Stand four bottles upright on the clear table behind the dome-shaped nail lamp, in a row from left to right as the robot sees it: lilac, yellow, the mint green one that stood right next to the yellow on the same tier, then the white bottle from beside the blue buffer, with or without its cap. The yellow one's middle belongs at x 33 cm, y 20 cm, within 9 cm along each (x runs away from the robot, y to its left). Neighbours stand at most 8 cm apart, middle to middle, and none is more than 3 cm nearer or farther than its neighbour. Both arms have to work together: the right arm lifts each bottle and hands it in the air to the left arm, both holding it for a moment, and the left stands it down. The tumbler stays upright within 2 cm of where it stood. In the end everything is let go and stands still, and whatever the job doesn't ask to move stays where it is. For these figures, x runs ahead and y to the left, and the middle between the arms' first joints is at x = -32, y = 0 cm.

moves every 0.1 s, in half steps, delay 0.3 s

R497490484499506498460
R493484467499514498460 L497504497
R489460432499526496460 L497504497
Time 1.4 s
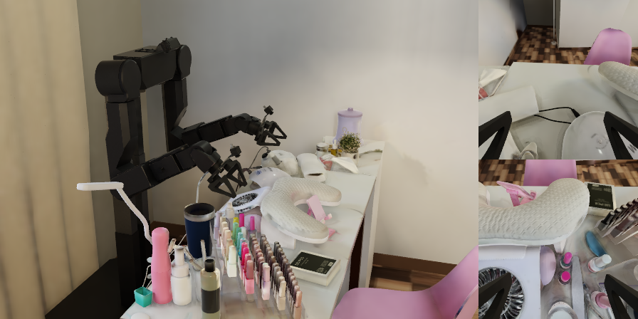C520 R506673647572565474467499406093e405680672 L546666757589535470469497405099e440681804

R486440405498536494467
R482430388495542491483
R476436383497544492495
R465460375499544498500
R462478365501544502500
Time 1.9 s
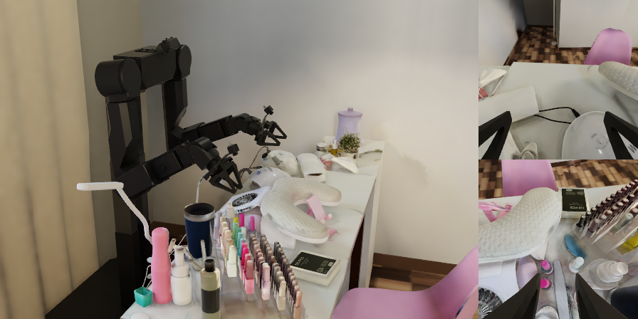C520 R504664631565563458446499416031e410679669 L546666757589535470469497405099e440681804

R455508372505542507500
R456522380507538508500
R462526409507528508500
R470520432505522507500
R483510464502512506500
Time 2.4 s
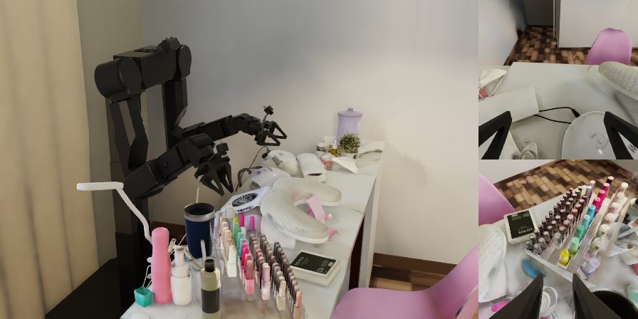C520 R495658603547564439420501440031e418676663 L546666757589535470469497405099e440681804

R492506482
R491500486
R492500488
R492500488e503500501
R492500488
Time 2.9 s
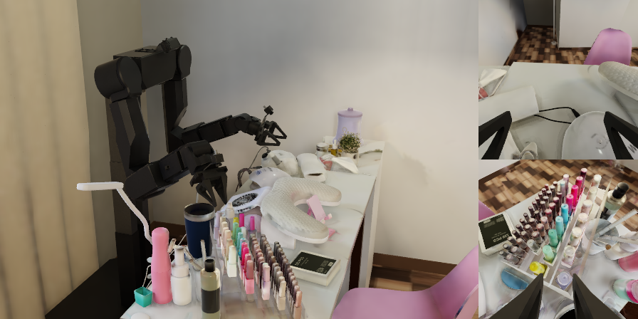C520 R492661596539566436415500447031e419675660 L546666757589535470469497405099e440681804

R495500493
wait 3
R501512496508500504500
R502526493513500506500
R501530491513500508500
R500532494513500508500
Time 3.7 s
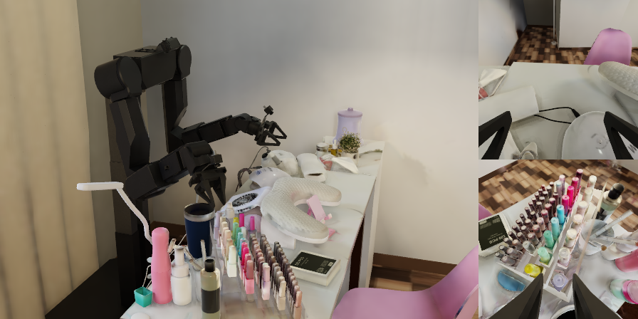C520 R492662594537569438414500448031e420675660 L546666757589535470469497405099e440681804

R501526496510500505500
R501524497509500501500
R501514497e505502509
R500506500e507502508
R503500503502500499469 L501498491501506502460
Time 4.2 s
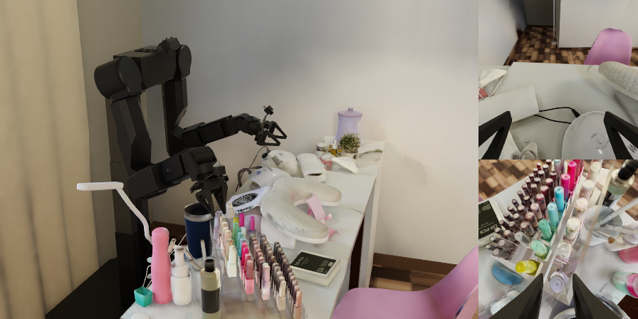C520 R491669593533576444414499449031e421674659 L546666757589535470469497405099e440680804

R507504508502498499469 L500498481501512502460
R507504508500498500484 L502494470503520501468
R505504509502498499486 L504490456503526503489
R502482512494498496486 L508488442505536502500
R501460515489498491486e506508523 L506490432506542504500
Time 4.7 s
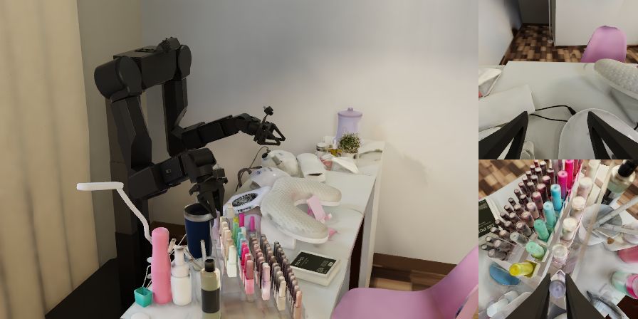C520 R491669592533576444414499449016e422674660 L545666753585537463462497408052e443680805

R503428522478492486490e503508522 L509494433510542505500
R505406528474486479490 L509492429508544506500
R534410550479462482490 L508494425508546506500
R565430577487440486490 L512496430510544503500
R569460590490438497490 L509500429511544502500
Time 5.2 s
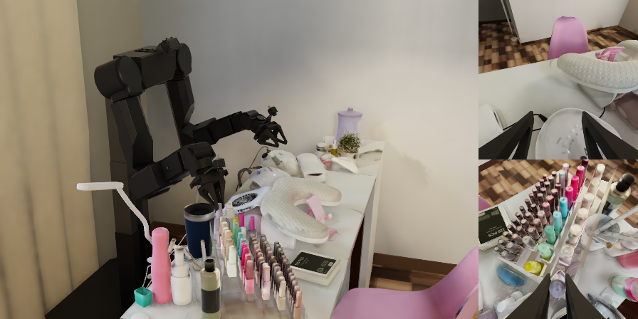C520 R494656597546565439419501441016e423674661 L544663733561543434427498432051e460675809

R564480599495442504490 L510500431512542504500
R572492609498440507490 L509500429512544504500
R574492610499440509490 L512498430511544502500
R575488605498440507490 L514502430513542502500
R572494604497438510490e528464440 L514504432513542502500
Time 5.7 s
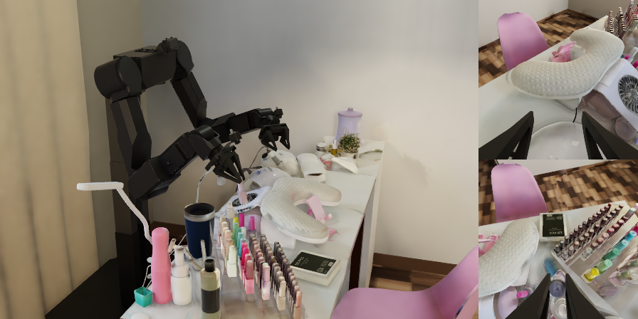C520 R513650624572564473463502407016e424672656 L543661714528550418405500468051e482666806

R565506607496438512490e527456431 L507504430510538503500
R561508604492436513490 L509504427510532503500
R560508612494432515490 L497508431506526504500
R558510613494432515490e566432445 L501508441505518502500
R555512610494436513490e570422446 L497510450504512501500
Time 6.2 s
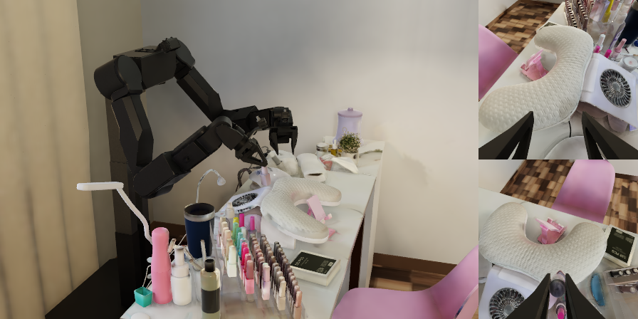C520 R530649654571569516522500402016e435663647 L544661697499557418400502503051e500654796

R545520592486438513490 L497510450504508501500
R534518567491454511490 L492506448501508502500
R529516547495472510490e548442479 L492506448500508500500
R512512534500484506490e522454473 L494506460
R501512502494494506490 L497504467503504501500
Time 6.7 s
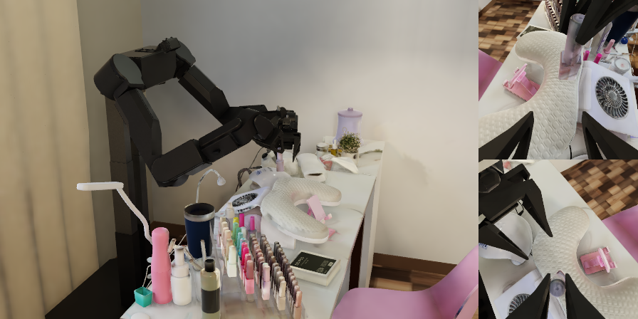C520 R542649679550574544567499426016e449650640 L543663684490558419401501513051e506648785

R495510479 L500502481
R497508484e492488482 L503498490
R495504491e493490486 L501498497
R494504487
R498500494
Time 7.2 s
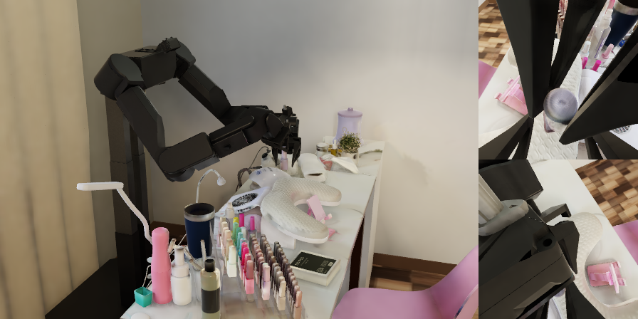C520 R544650683546576547571500430016e454644638 L542663680488558420401500515051e507647780

hold
hold
hold
hold
hold
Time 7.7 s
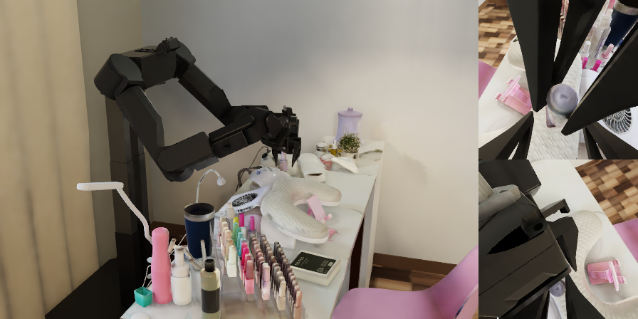C520 R543650682545577546571500430016e453643637 L542664680488559420401500515051e507647780

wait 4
L500498500500500500460
L500500500500500500460
L499498498500500500464
L503500501500498500476
L503498501498498501476
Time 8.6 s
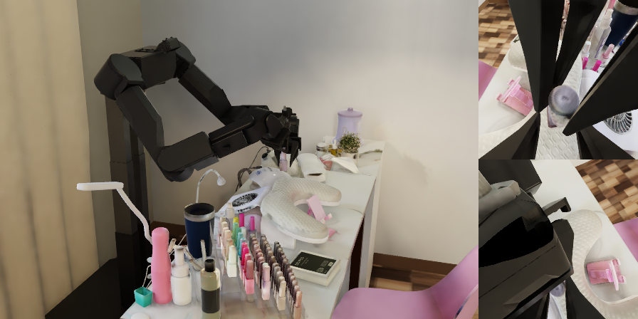C520 R543651682545577545571500429016e453643637 L542663679487559420401501516025e508646779

L503500501500498500476
hold
hold
hold
hold
R498502501500500500520
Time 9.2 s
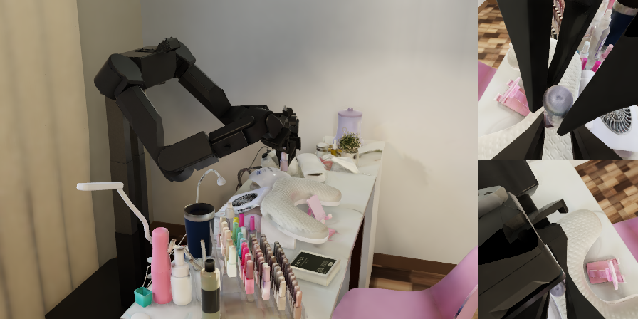C520 R543650681545577545571500429016e453642635 L542663679488559420401501515025e508646780

R498500501500500500520
R489494491499500498517e488478470 L503502522
R481486481e478468455 L504498541
R468488445495516498500 L529496566498476501490
R468482433502530495500 L545506582498452501490
R464496432505542490500 L537512576497442499490
R466512421505556490500e414528473 L538508561497434499490
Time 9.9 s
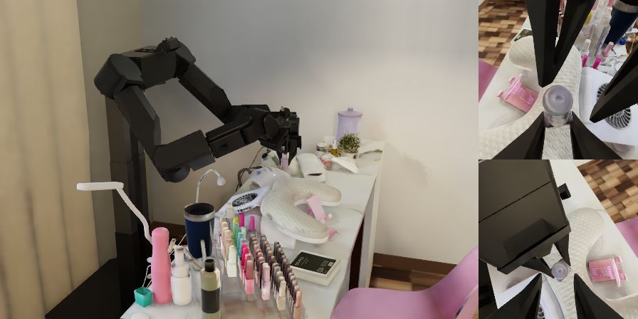C520 R540649677547577544567501426034e448641631 L547662684495560420400500507025e505649783

R463510424504556488500e418526478 L538490548492434496490
R462504422498554488500 L536488543494434496490
R464506434504552486500 L533492539493434498490
R466506431501554485500 L532496538493434498490
R465506423500556487500 L549506555494434500490
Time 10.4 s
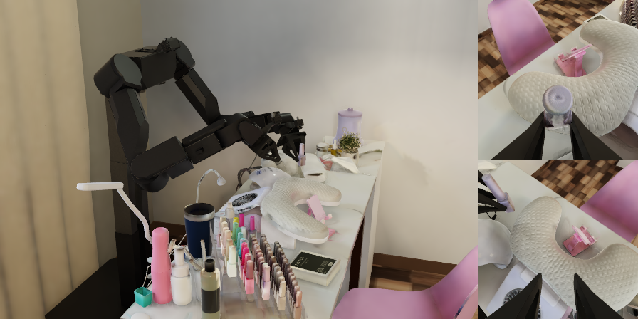C520 R533651657570569515521500402034e431647626 L563667705550560437420502439025e491663789

R465506430502554489500 L558512564494436502490
R468506431501556489500 L574524584498440501490
R468510439501556491500 L578536585497448503490
R466514444504554492500 L586536595499450504490
R464516438502556495500 L592524593499452503490
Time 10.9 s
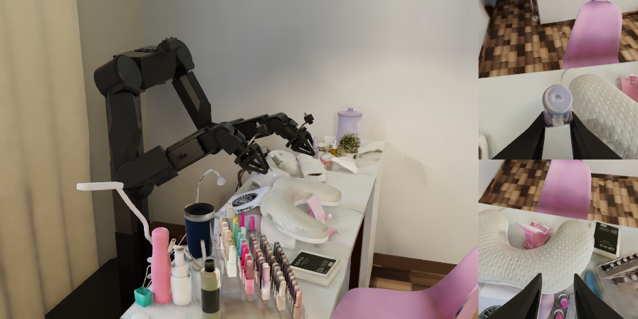C520 R525653637575562477473497404034e422655630 L577668722577557472465501406025e485667782

R461520435503556497500 L585536585499456503490
R463526435504556499500 L575558576498460505490e549462487
R459532430504560501500 L543596544501476508490e531476491
R461534431505560502500 L519620519503492508490
R463530430505560502500 L501632510501498508490
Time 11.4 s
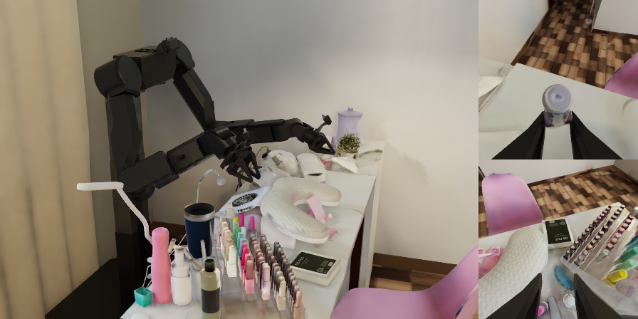C520 R515654620558557441429499430034e423660637 L598676747583555508510499400025e490664778

R464524428504560499500 L492636503499500511490
R470534432509550501500e540518548 L494598489497500510490
R477552440517542505500e539520552 L495566487496500508490
R486556465522528503500 L502534487
R497546478518510504500 L501526491
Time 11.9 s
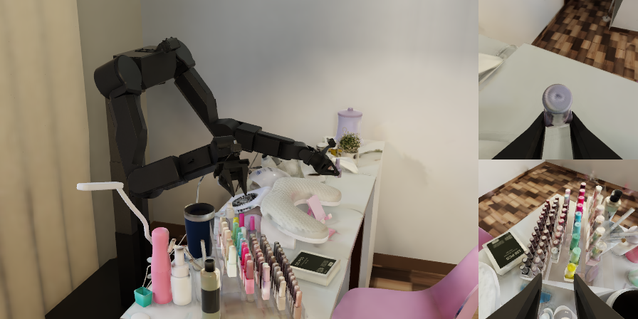C520 R505659602523557421404500472034e428663642 L600704751581558512513502401025e494660776

R499526490511504502500e508508518 L501514491
R497512492505504502500e508508518 L499506490
R501508502506504498500 L501500489
R503506503 L501500489
R503504501 L501500489
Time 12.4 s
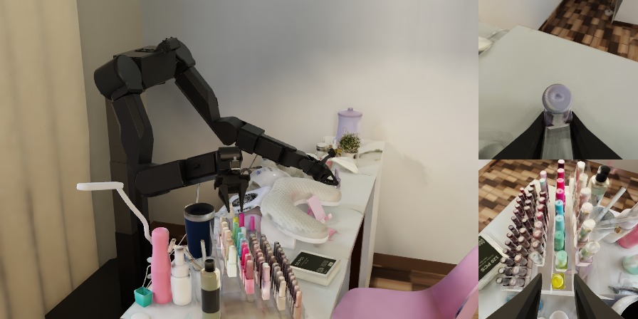C520 R502667596512566426401499484034e432665648 L601708751581557512513502401025e496658775

R503504501 L501500489
R501504504 L501500491
R501504502 L500500494
hold
hold
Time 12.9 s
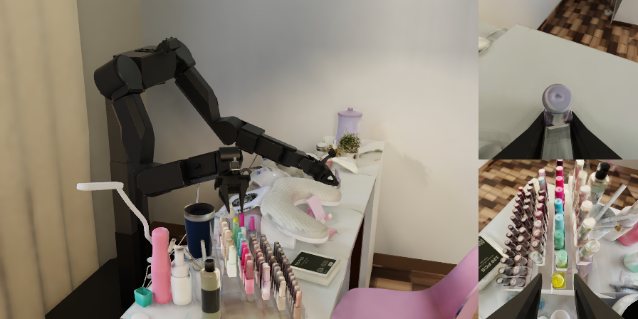C520 R503667597512567426401500484034e433665649 L601708750581558511513501401025e496658775

hold
hold
R501512497506500500500 L500500500500500500515
R500522494513500502500 L500498500500500500515
R499528492516500503500 L499498498500500500514
R499528490514500504500e511506519
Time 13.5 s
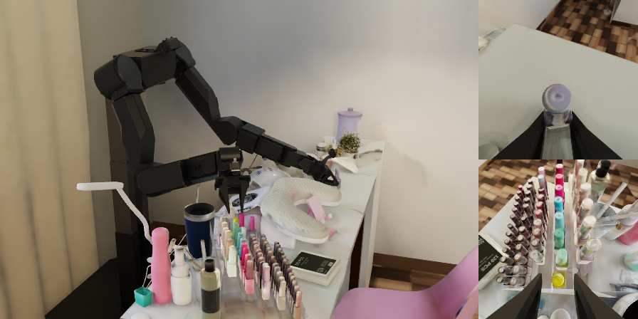C520 R503668597512568428401501484034e434666650 L601708750581558511513501401025e496658774

R497526491510500503500e511510526 L491492499
R498528501511504501500 L485482499
R499516503 L476464498
R499506496 L463466498
R501500497500500500467 L466444495502512495500
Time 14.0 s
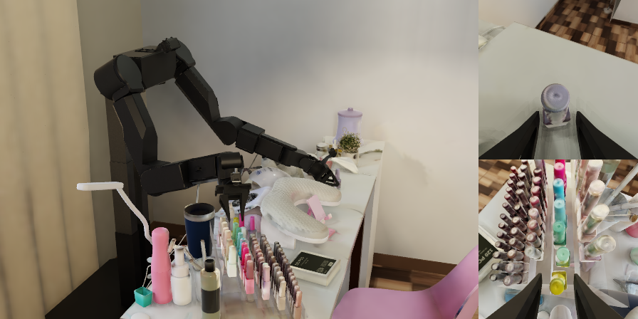C520 R503675595511576435401500484034e435666652 L601706749580559510514498401039e494660775

R500500500500500500467e507508521 L475420496502520495500
R500500500500500500481e509510526 L484394508503522490500e482518565
R499502504501500497486 L491384529502522489500e493508579
R498480505493498498486 L484388516503530490500
R496460508485498499486 L472396499502534493500
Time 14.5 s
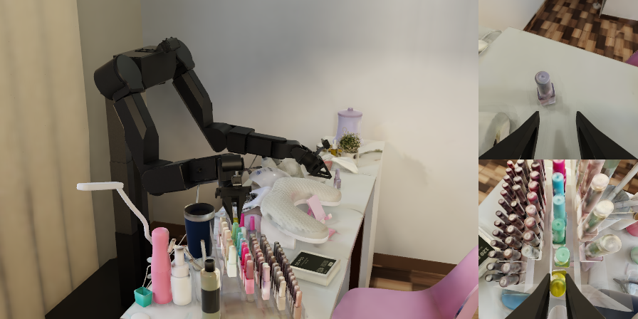C520 R503675595510576436401500485016e436667654 L592693746579561501503499400039e487666781

R500422513473494497490e507512532 L457414475502544493513
R508406523470488493490e509514539 L451428468502550493513
R528404543479468488490 L446456460502550495507
R537402544480448492490 L446472453504550494500
R536428560485436494490 L440488443506552498500
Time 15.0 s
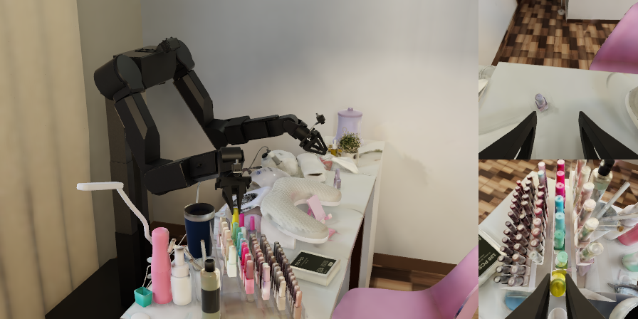C520 R505663598514567427402500480016e436668656 L584670741576559471466498406051e487666795

R525452565490432497490e454512489 L440496444506550498500
R522480575494430502490e452514491 L445498445504550499500
R521486578500434500490 L448494442504550499500
R519482567496434501490 L452492442506550498500
R524482568492432503490 L456486441505550496500
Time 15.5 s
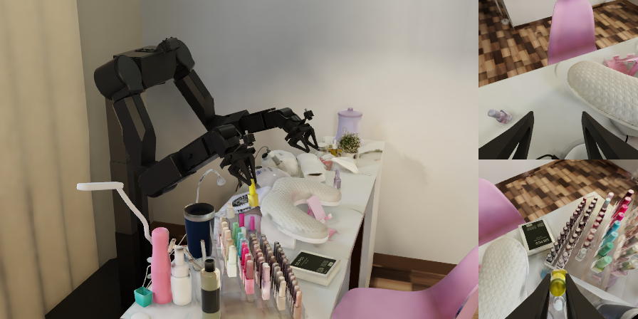C520 R518652618556564448431502428016e431669655 L569666724554557439426498433051e489663803

R528490575493432505490 L458494445506548498500
R532492580494432506490 L456500446504550501500
R540492584494434506490e519454438 L457502443506548500500
R547492585494434506490e535442435 L460500440506546500500
R548498589488432508490 L464502438504538501500
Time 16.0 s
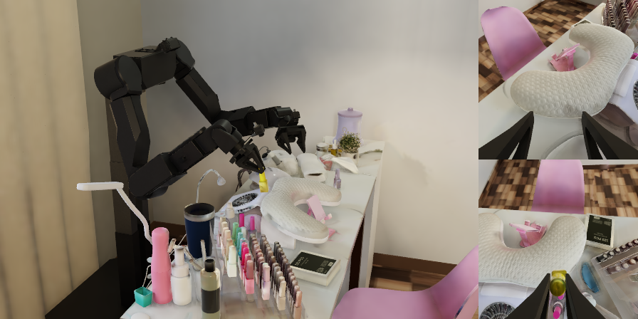C520 R525651642573568494490503401016e428665646 L553662706519557420403500477051e497657801

R554500595490432508490 L472508438504528501500
R556500599492436507490e586428472 L478514444503520501500
R557502599493440509490e593420481 L486514448503514501500
R542504572489454506490 L491514448504510501500
R536504543495472504490 L495514449504508501500
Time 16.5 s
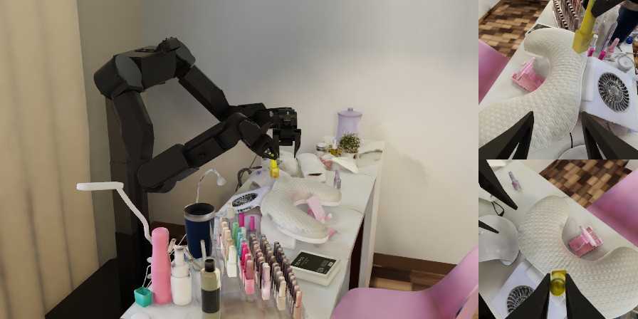C520 R538650673556574538556500417016e441652637 L544661690493557418400501509051e506648790

R517500532501484502490e529464492 L496514457504506501500
R510502518500494500490e511468482 L498514469
R502494493494496496490 L500512487
R500492483 L501510497
R501492491 L505506502
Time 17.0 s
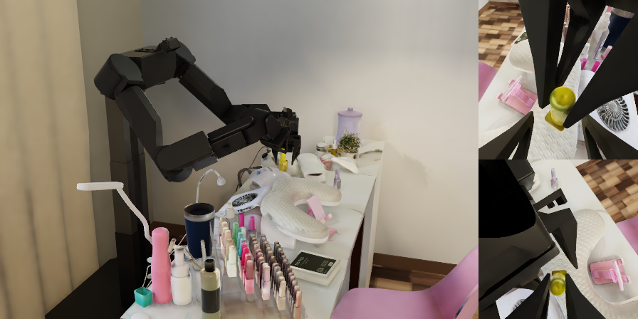C520 R543651684544577546571501429016e453641635 L542662679488558419401500515051e508646782

R501492496 L505506502
R502492495 L503506503
R502494493 L503506503
R502496495 L503502501
L503502503
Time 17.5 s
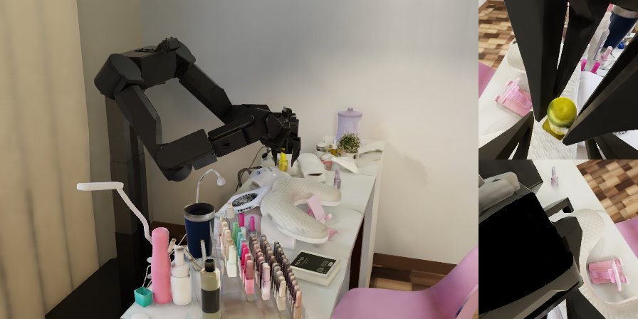C520 R543651683545577545571500430016e453639633 L542663679488558420401500515051e508645780

hold
L503502501
L500502500
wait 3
L500500500500502500460
L500500500500502500460
L503500501500500500464
L500500500500500500473
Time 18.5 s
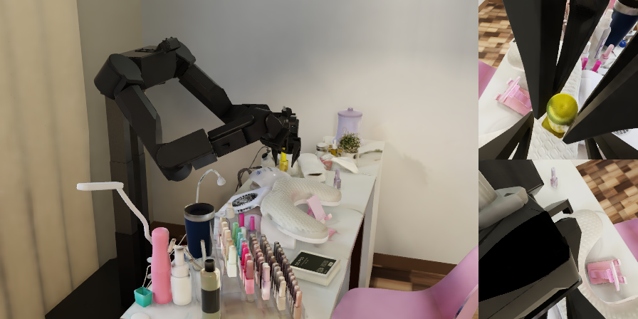C520 R543651682545577545571499430016e453639633 L542664679488559420401500515037e509645780

L500500500500500500473
L500498500498500501473
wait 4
R498500501502500499520
R497500499502500499520
R488494489501502502517 L502500518
R480490479e479476465 L507500538
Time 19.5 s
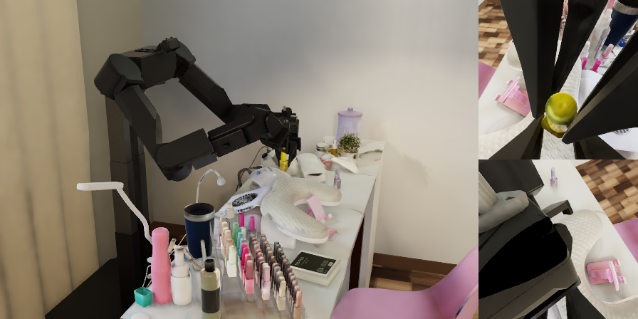C520 R543651682546577545571499430024e452638631 L542663679487559420401500516028e509645782

R470486462505514496494e454482452 L527504565502478499490
R460496440498528494494 L543504580501458497490
R456506441504540492500 L536510574497446499490
R459516444507548491500 L538512561499436498490
R461514442504552488500 L534498550495436498490
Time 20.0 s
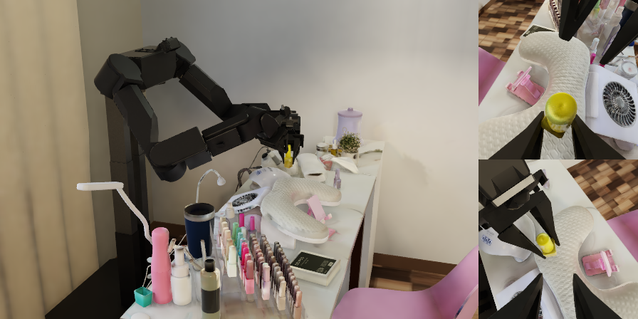C520 R539648670555575537557499418028e443639627 L550664691505560420400500493028e504650787

R463508441504552486500 L535492545494436496490
R463508443504552486500e440534504 L535494541495436498490
R464510440504552488500e448534509 L530498536494438500490
R462510439501552489500 L541504545494436500490
R464512438501554489500 L549512555494434502490
